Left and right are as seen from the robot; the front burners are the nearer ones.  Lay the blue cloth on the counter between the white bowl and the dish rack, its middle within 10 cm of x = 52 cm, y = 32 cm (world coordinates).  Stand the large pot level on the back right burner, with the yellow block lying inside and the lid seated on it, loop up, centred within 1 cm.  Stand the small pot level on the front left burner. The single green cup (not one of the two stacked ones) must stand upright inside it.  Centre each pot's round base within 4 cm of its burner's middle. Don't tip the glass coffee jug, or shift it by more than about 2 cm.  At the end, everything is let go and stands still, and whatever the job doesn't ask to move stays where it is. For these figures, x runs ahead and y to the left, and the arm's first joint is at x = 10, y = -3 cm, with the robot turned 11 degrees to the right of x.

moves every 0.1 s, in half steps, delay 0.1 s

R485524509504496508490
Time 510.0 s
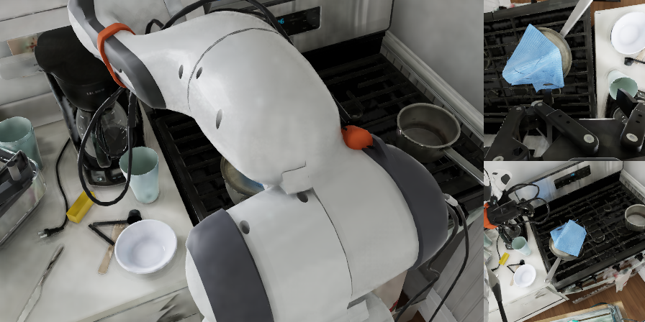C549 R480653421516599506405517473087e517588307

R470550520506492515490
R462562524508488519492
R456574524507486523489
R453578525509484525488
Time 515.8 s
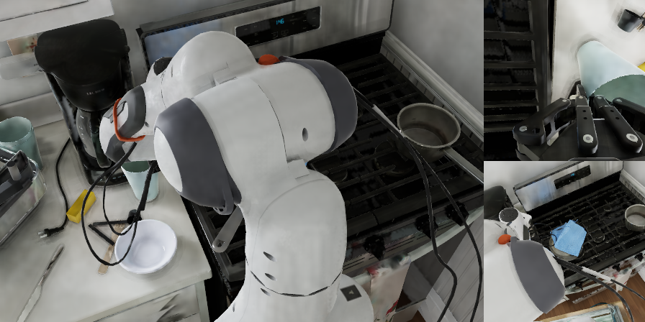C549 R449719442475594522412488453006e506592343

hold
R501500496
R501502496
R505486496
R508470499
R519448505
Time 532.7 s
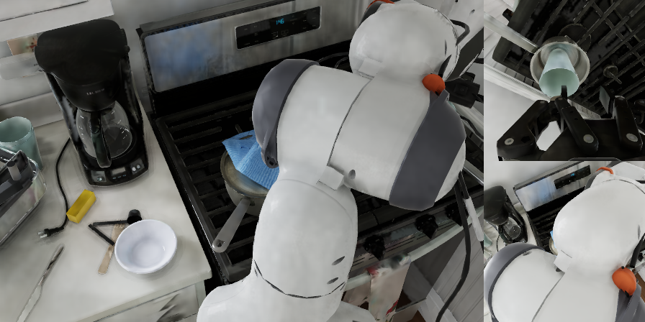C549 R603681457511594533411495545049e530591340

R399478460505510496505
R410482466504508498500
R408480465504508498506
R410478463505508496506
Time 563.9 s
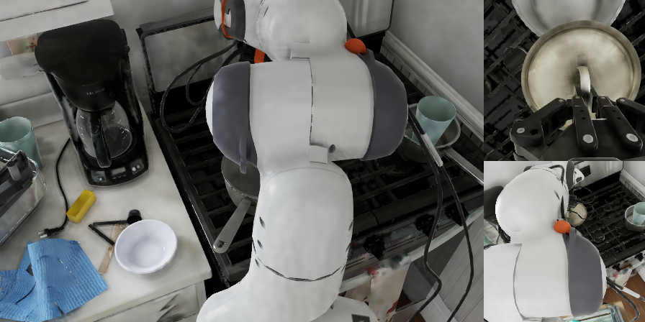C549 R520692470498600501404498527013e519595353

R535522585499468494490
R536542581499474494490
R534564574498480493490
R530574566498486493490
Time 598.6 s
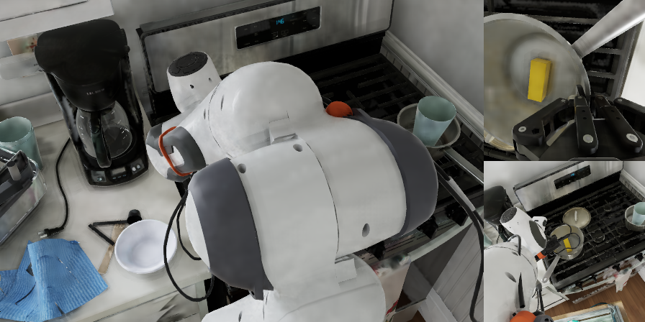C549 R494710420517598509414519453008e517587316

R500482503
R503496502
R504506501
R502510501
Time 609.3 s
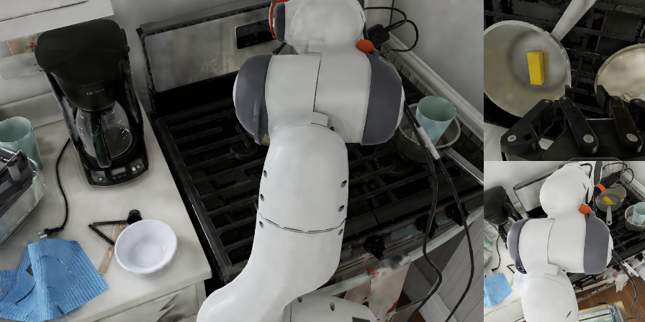C549 R557702496511598515415517449040e525608372

R434496464517548521500
R432492463518550519500
R432490460518550519500
R435492460518550519500
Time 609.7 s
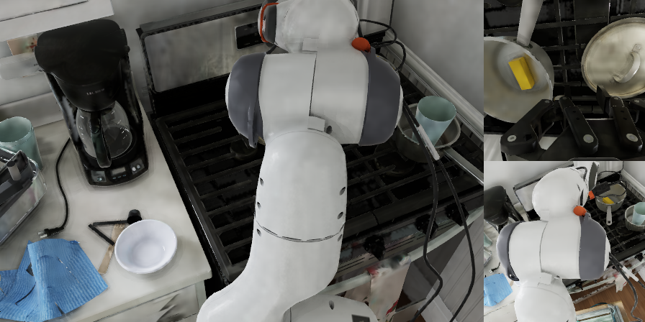C549 R548702493507598520404512473040e523604368

R439494461517550521500
R438502460515546519500
R435508457515542517500
R437518457511528511500
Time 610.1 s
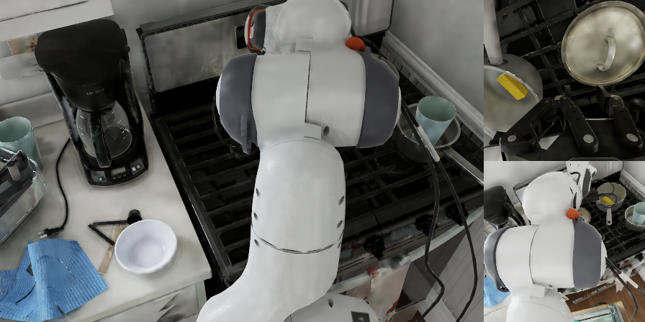C549 R539701491504597525400504499040e521600363

R443522459508516506500
R456522461505506504500
R467518467
R476514472
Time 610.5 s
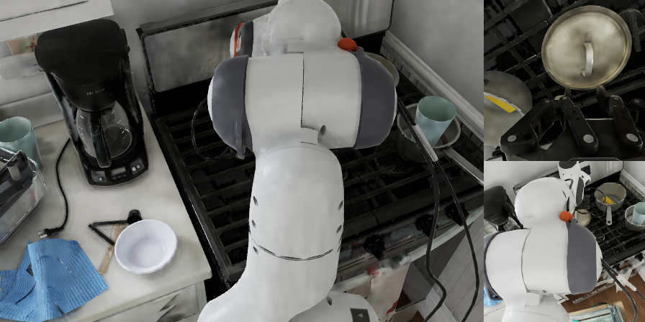C549 R531705487502596527400500508040e519599360

R481508475
R483506477
R483506479
R483506479
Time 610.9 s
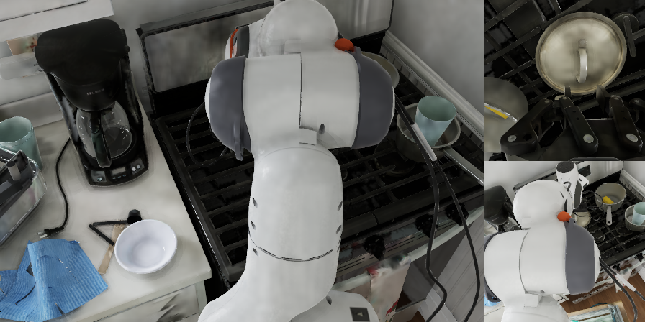C549 R528708486502596527400500509040e518599360

R483506479
R487502480
R491498483
R495496484
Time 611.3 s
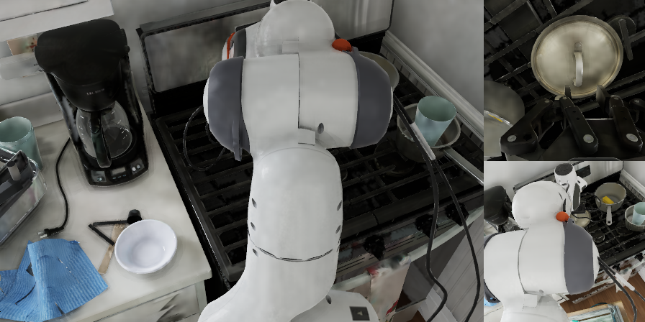C549 R526709485502596527400499509040e518598360

R497494485
R498494486
R498494486
R495496486
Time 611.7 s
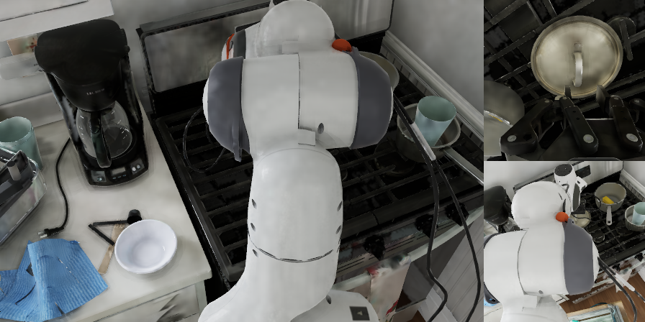C549 R526709485502596528400500509040e518598359

R496496489
R498498493
hold
hold
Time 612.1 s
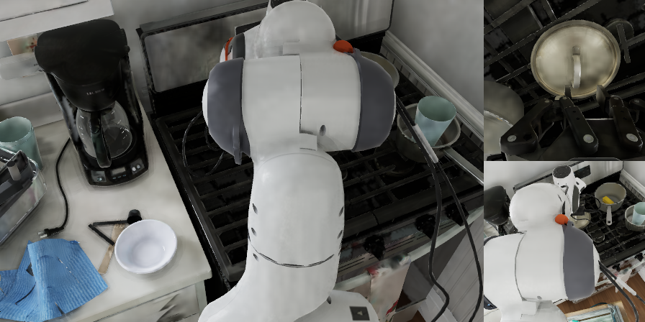C549 R525708483502596529400500508040e518597357

R505502504
R504502505
R504502505
R502502504
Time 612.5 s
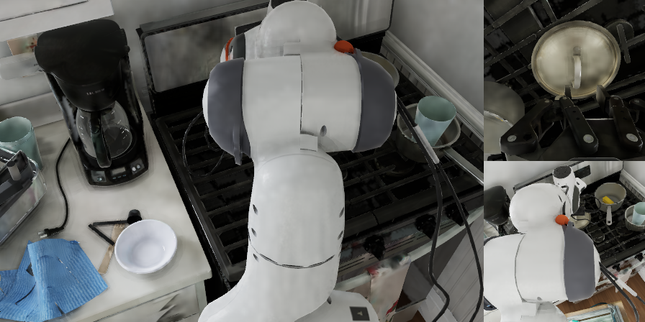C549 R526708482502596529400500508040e518597357

R501502506
R499502504
R499502504
R499502504
R501502506
R502502504
R504528518500502500500
R507556530500504500500
R505554529
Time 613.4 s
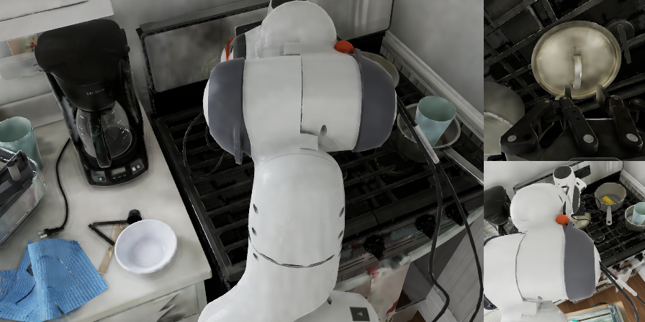C549 R526709483502596529400500508040e518597357

R504570534
R502576537
R501558531
R501554528
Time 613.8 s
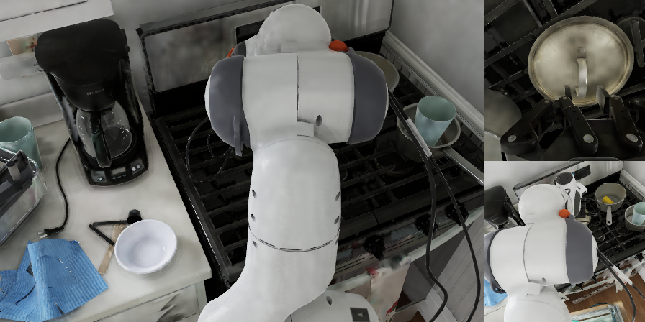C549 R527720486503596529400501509040e518602365

R499550527
R499532522
R498518516
R497506510
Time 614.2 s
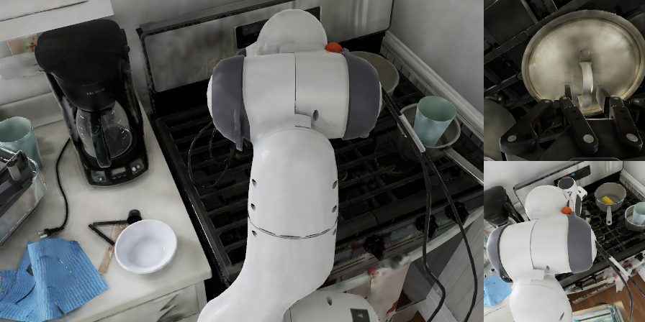C549 R527727489504596528400501509040e518606370

R497498508
R496496505
R496498502
R498500499502502501460
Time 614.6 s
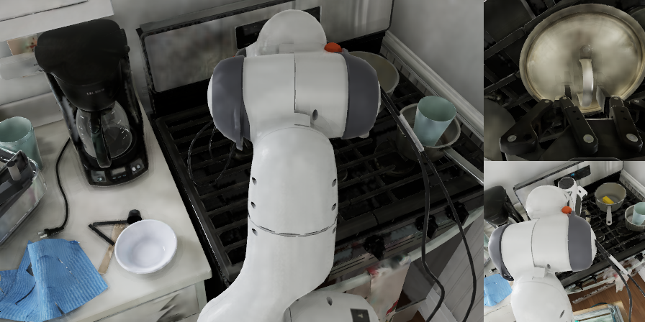C549 R527727490503596529400501510040e518606371

R500502497500502500460
R500502497500502500463
R500502497500500500473
R500502497500500500483
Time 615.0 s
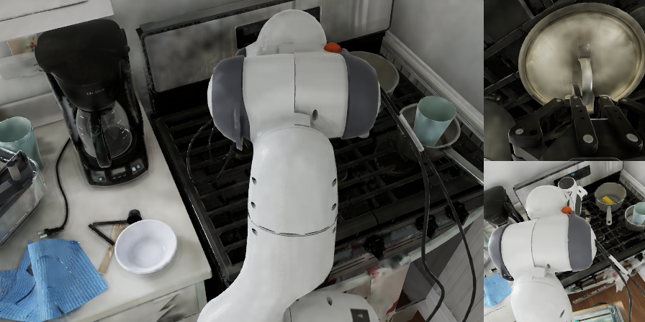C549 R527727490503596529401500510015e518606371

R500502497500500500487
R500502497500500500487
R500502497500500500487
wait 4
R500484497
R500468497
R500440497
R500412497
R501416496
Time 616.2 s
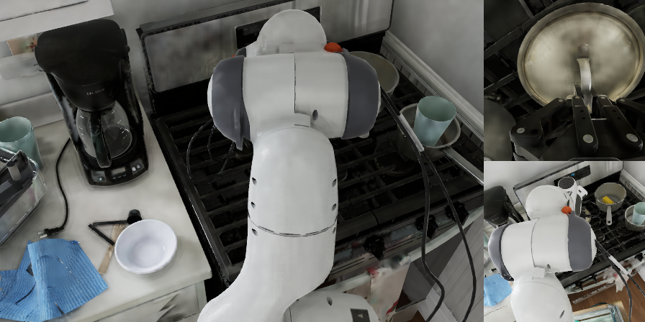C549 R527726490503595530401500511013e518606370

R501428496
R501450496
R501468496
R501478496
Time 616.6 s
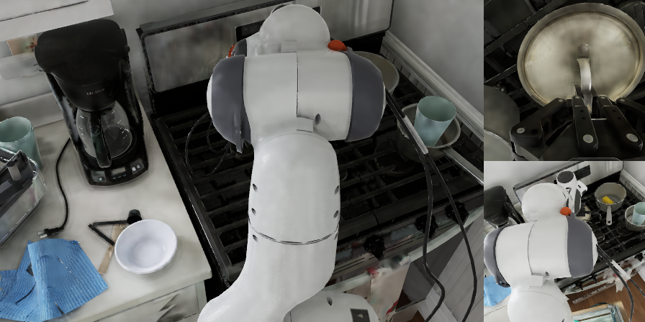C549 R527719491502595530401499511013e518603367

R501478496
R502478497
R503480500
R504486501
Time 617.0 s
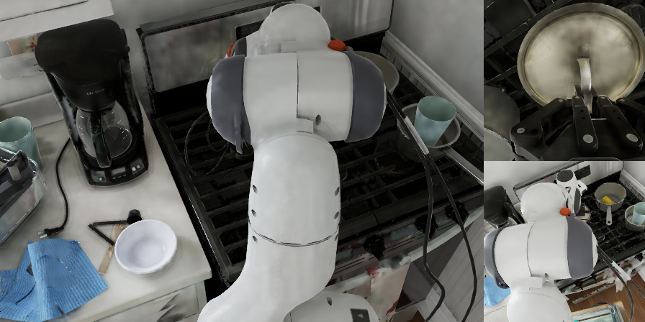C549 R526718490502596529401499511013e518603367

R504494501
hold
R502506501
R500506503
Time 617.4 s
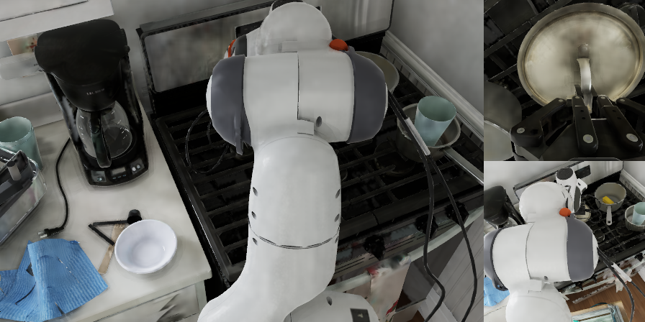C549 R527715490503596529401500510013e518602365

R499506502
R499506502
R500506503
R500504503
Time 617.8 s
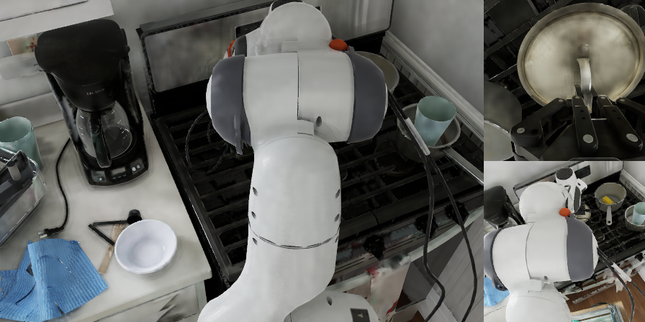C549 R527715490503596529401500510013e518602365

R500504503
hold
hold
hold
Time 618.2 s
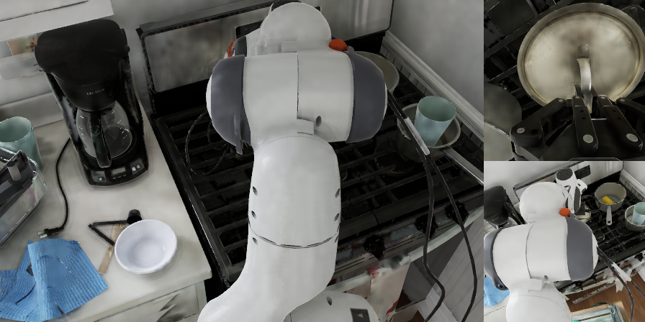C549 R527716490503596529401500510013e518602366

R500498503
R500498503
R505464506
R510432507
R521394509
R529366505
R550378508497502500490
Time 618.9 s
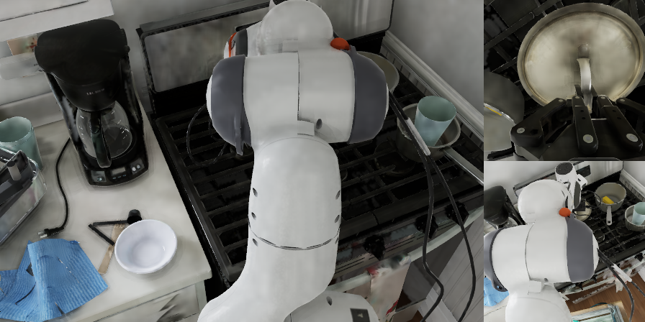C549 R528711492503595530401500511013e518602365

R567404511497506500490
R575436515497506500490
R583472521497506500490
R585494527497506500490
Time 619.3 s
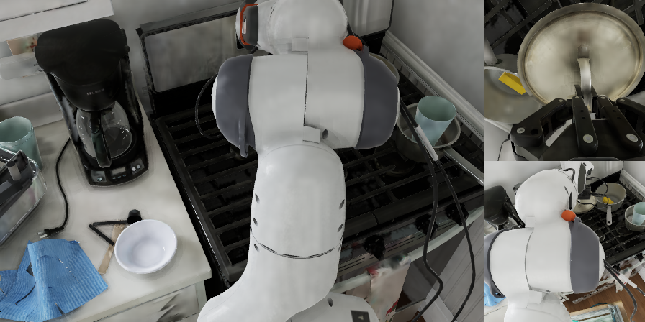C549 R537693495505595530401500516013e520600362

R584506535496506502490
R585514543496506502490
R583512546498506503490
R576510546498506503490
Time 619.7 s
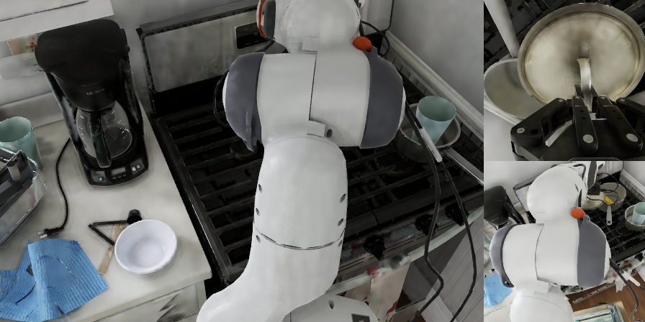C549 R551692499508595529403502522013e523602365

R555508537
R544506531498502506490
R535504527500500507490
R532502524500500507490
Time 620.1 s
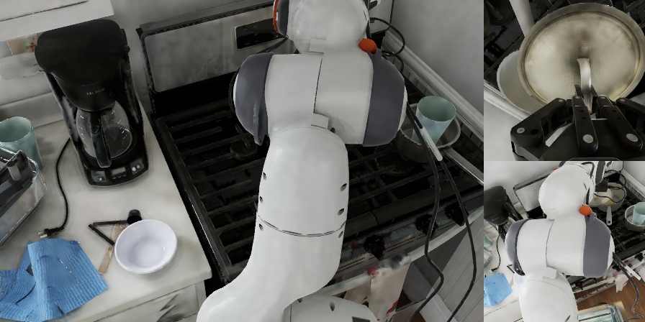C549 R561694503511595529404503527013e526607371

R529502522498500506490
R524502518498498506490
R518502516498498506490
R515502514500498507490
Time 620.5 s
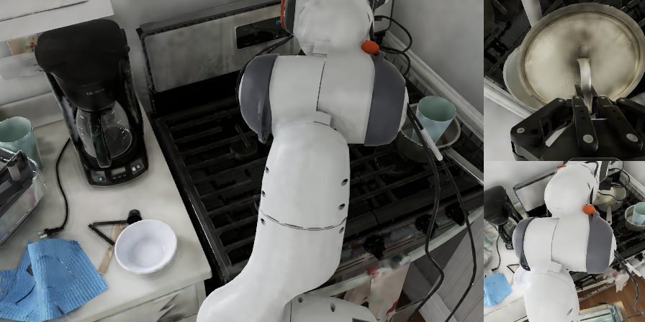C549 R566694506511595528404503529013e528610374

R516502512500498507490
R514502511500498507490
R513500510501496506490
R507500508501496506490
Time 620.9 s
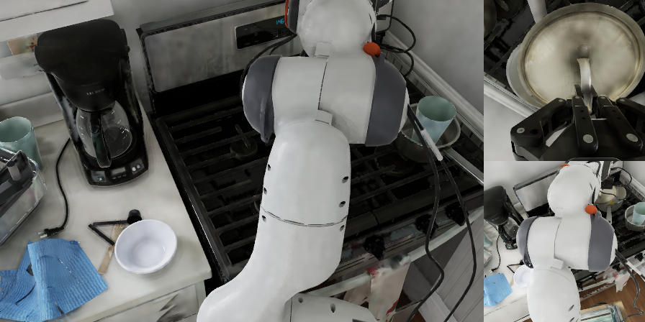C549 R568694507512595528405503531013e529611375

R502500504500496507490
R499500504500494507490
R498500503500494507490
R498500503498494506490
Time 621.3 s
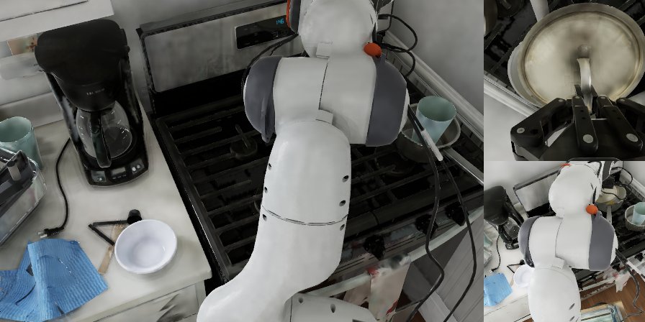C549 R569694508512595528405502531013e529612376

R497502500498494506490
R499500502499496504490
hold
hold
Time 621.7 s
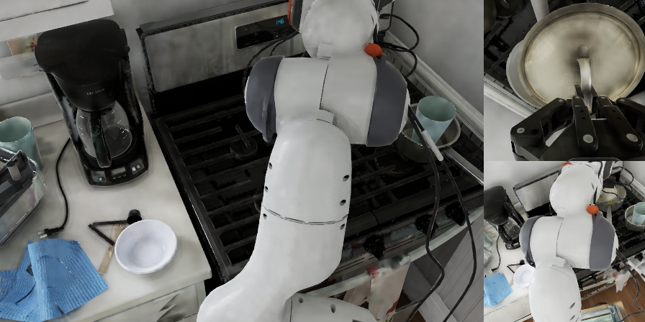C549 R569694508509596528404501529013e529613376

R496500499
R521508511
R544514521
R560520526
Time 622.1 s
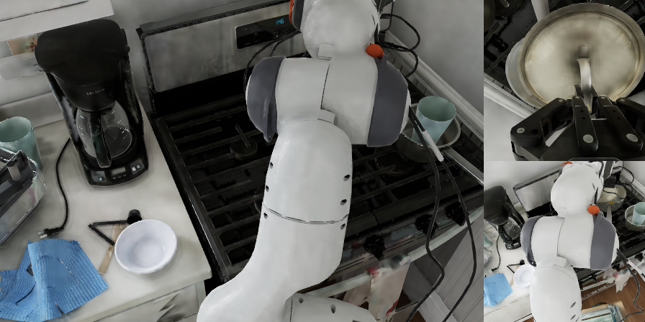C549 R569694508509596528404500529013e530613376

R550518523
R539524522
R524526521
R517526518
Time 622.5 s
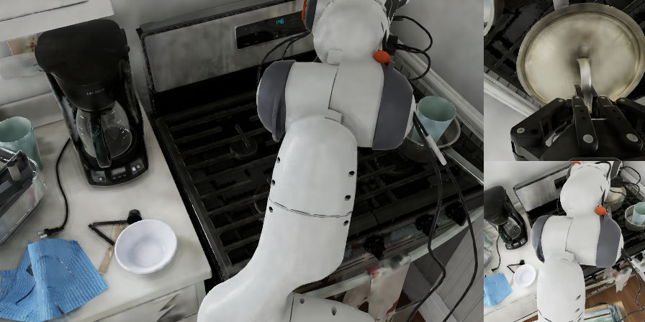C549 R578698511509596528404500529013e534618380

R515524517
R515520514
R514516511
R513514510
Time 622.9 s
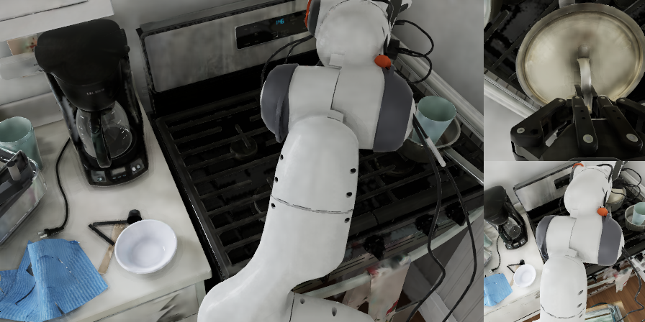C549 R580702512508596527404500529013e535622382

R513512510
R513512510
R511512509
R508512506
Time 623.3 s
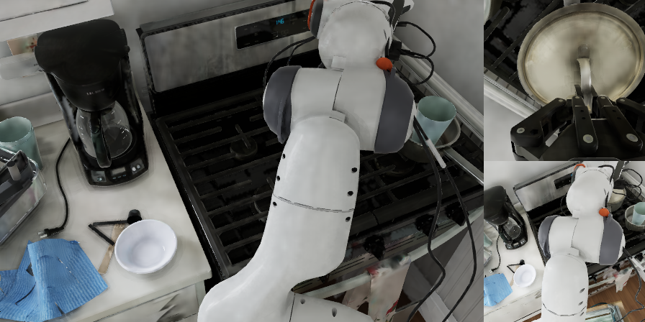C549 R582703513508596528404500529013e536623383

R504510505
R500508503
R500506503
R499506502
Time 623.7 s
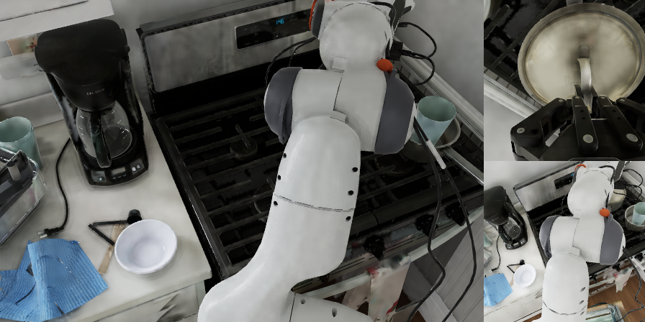C549 R582704514508596528404500529013e536624384

R499506502
R500506500
R500506500
R502504501
R502504501
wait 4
R500502500500500500525
R500502500500500500525
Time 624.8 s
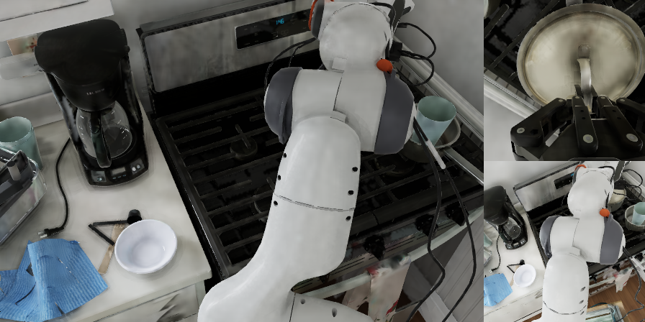C549 R582704514508596528404500529013e536624384

R500502500500500500525
R501500498500500500516
R501496498500500500506
R500494497
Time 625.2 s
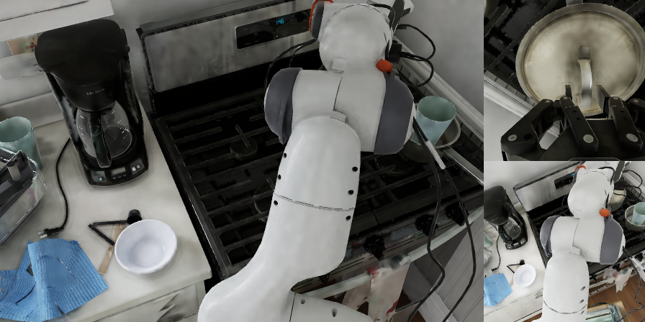C549 R582705514508596528404500529039e536625384

R500494497
R500494497
R500494497
R500494497
R500496497
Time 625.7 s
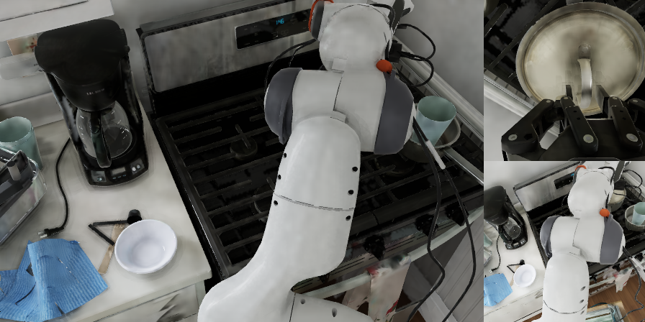C549 R582705514508596528404500529037e536625384

R500496497
R501498496
R499498494
R499500494
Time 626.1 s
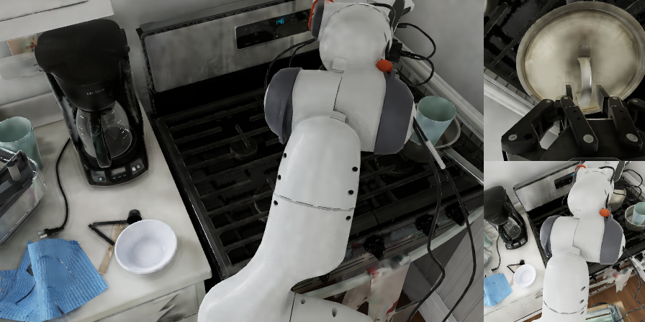C549 R583704515509595529404500529037e536625384

R498502496
R498502496
R498502496
R499502494
R499502494
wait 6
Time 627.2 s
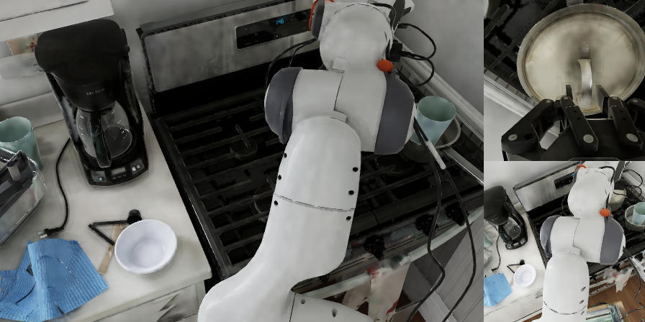C549 R582704514508596528404500529037e537624384

hold
hold
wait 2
R499468492500500500506
R496434482500500500506
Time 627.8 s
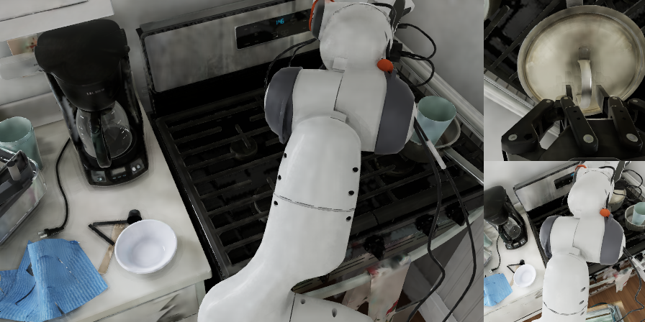C549 R582704514508596528404500529038e536623383

R507414452501496498505
R516408427503492500500
R529436406502484501500
R538466395502478501500
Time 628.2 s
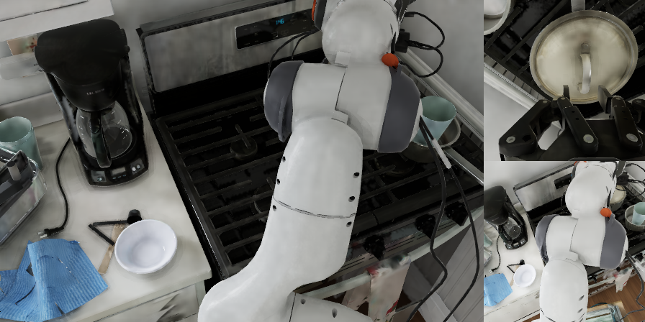C549 R584693509509595529404501527044e536617378

R540490399503474502500
R539504406508474503500
R537508412509474505500
R536506417510476503500
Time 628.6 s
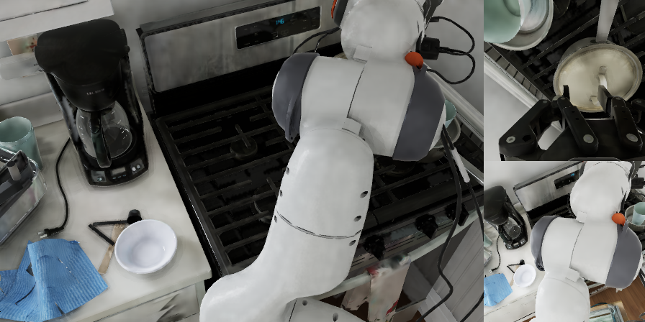C549 R592690494506595529401501516044e538608368

R538502418510476503500
R538498418510476503500
R539496419512476501500
R544496420512478501500
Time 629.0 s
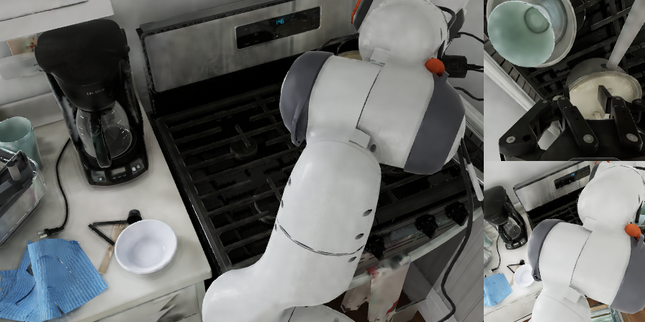C549 R598691481501595531400500503044e540602360

R545496421512478501500
R545496421512478501500
R549498424512476501500
R549498424513472500500
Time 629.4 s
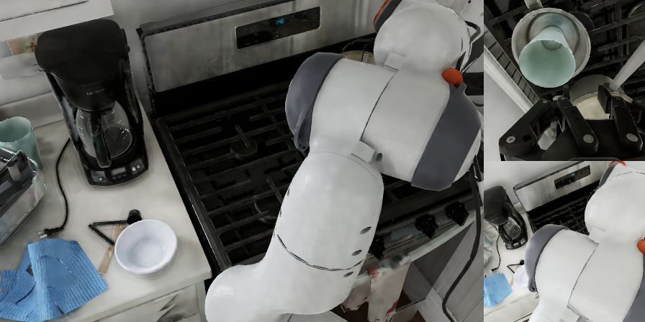C549 R605691468497594533400499491044e540599352

R546498430512472501500
R550502432510474503500
R552502436509478502500
R551504446509482502500
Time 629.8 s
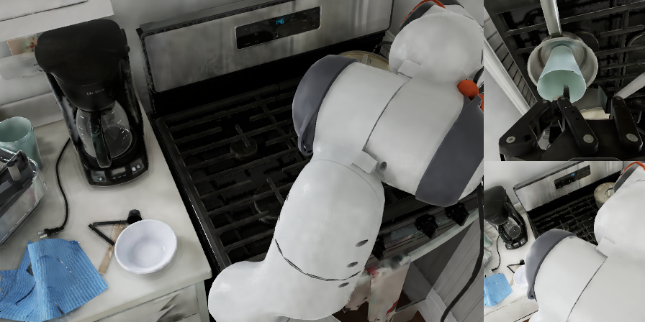C549 R612692456492593535402500478044e542597347

R537502465508488503500
R535502477508490503500
R534504486506490502500
R536504490506492502500
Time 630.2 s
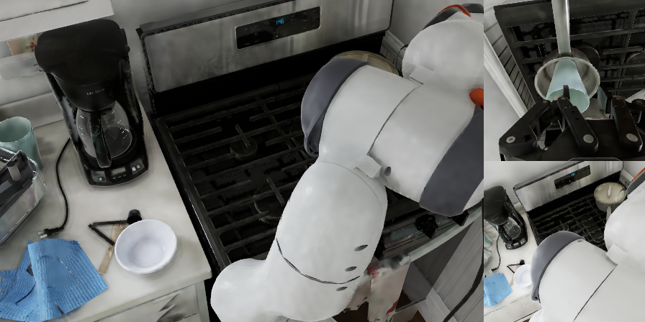C549 R618694448489593535404500471044e543596345

R538506494506492502500
R537506498508494503500
R537508501508496503500
R536506505506496502500
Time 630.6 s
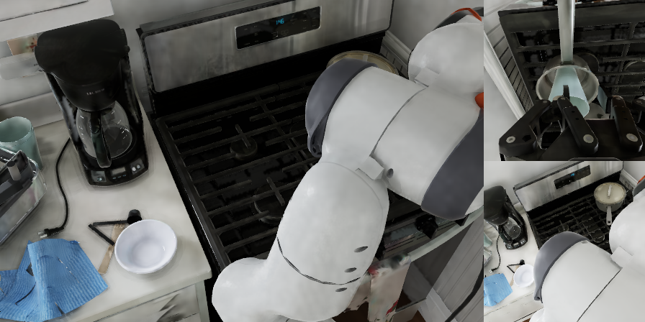C549 R620695444488593535406500467044e544596345

R537506508506496502500
R538504509506496502500
R537504511506496502500
R535502514506498502500
